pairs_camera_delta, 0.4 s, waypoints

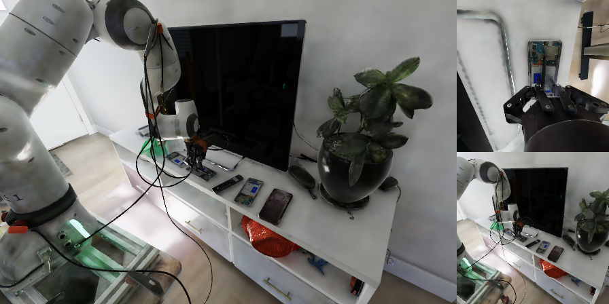R -151 78 1032, 8 84 53, -65 45 -61, 28. Camera 631, -8 -84 -54

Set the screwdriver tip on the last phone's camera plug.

position x=+1 y=-1 z=+1 rotation rx=+0.1 ry=+0.0 rz=+0.0 grip=-3
